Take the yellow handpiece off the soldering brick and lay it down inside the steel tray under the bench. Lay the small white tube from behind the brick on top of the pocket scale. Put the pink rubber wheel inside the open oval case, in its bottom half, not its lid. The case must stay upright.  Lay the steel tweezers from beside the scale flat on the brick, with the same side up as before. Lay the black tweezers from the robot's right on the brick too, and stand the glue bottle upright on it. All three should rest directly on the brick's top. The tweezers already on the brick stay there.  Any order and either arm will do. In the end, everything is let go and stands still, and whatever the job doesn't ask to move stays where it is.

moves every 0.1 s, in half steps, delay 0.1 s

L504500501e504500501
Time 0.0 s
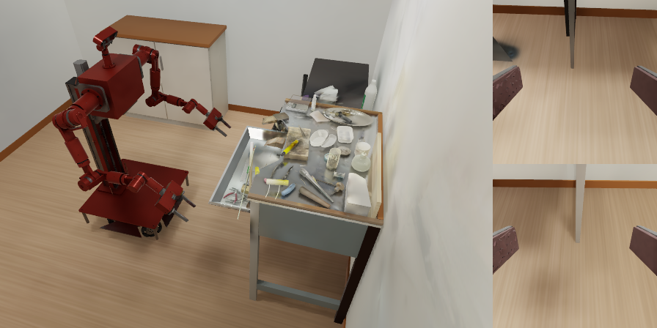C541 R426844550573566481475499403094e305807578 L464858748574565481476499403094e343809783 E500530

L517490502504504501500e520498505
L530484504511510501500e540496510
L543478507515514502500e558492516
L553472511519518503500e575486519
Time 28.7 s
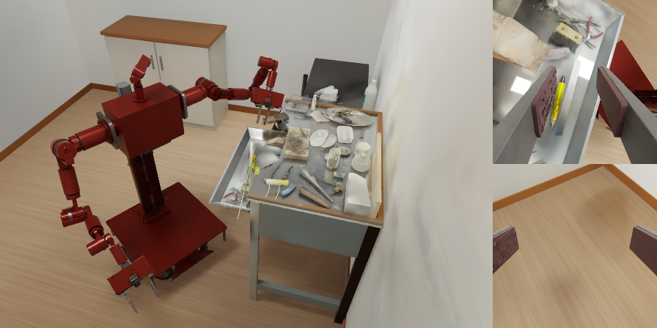C541 R398844427550566444426499433094e312807517 L517765638478582447405470494034e509754710 E547537

B507517500
B507517500
B506517500
B507517500
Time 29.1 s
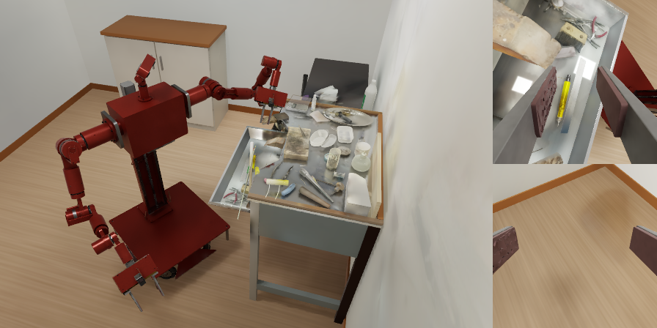C541 R403844429550566444426499433094e317807519 L521765640478582447405470494034e514754711 E547537

B507517500
B507517500
B507517500
B507517500
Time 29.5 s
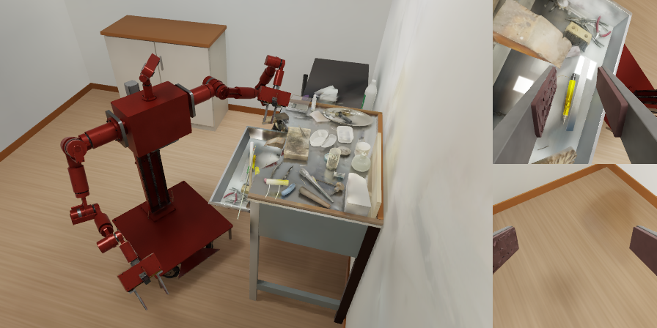C541 R407844430550566444426499433094e321807521 L526765642478582447405470494034e518754713 E547537

B507517500
B507518500
B507518500
B507518500
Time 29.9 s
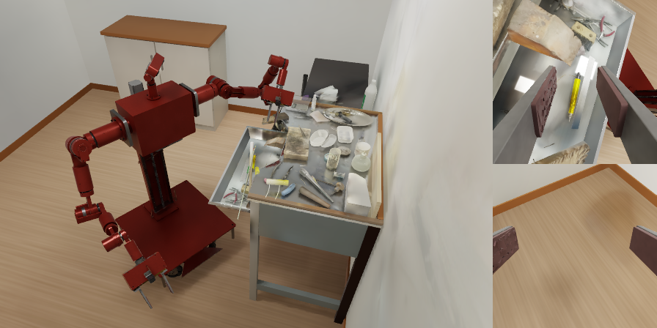C541 R412844432550566444426499433094e326807522 L530765643478582447405470494034e523754715 E547537

B507517500
B507517500
B505512500
B503508500
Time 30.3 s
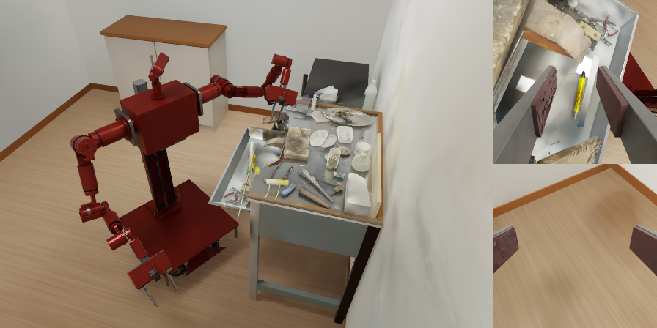C541 R417844434550566444426499433094e330807524 L535765645478582447405470494034e527754716 E547537

hold
hold
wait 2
L508504504502494502500e500500500
L530510512510480506500e502492502
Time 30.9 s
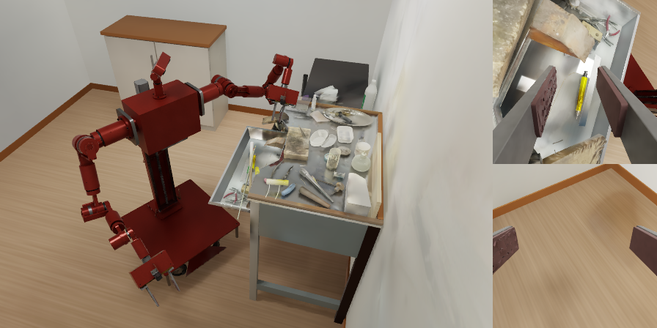C541 R417844434550566444426499433094e331807524 L536765645478582447405470492034e528754717 E547537

L556520523520462508500e506482504
L579526539528444508500e506478504
L593528557534432509500e508472504
L601528572536424507500e510468504
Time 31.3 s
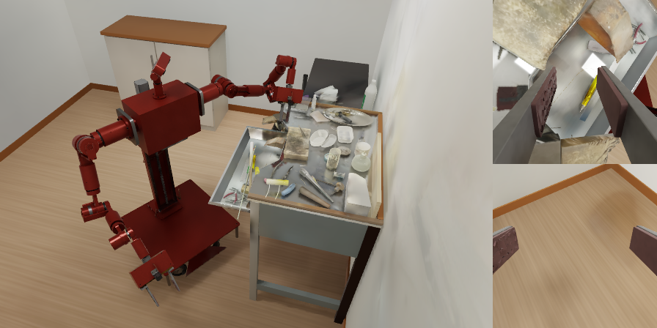C541 R417844434550566444426499433094e331807524 L552770654491591459419469450034e529750717 E547537

L599524584538420503500e508468504
L593518591538420499500e508466502
L579510591534426495500e506470502
L563502583528438494500e504476502
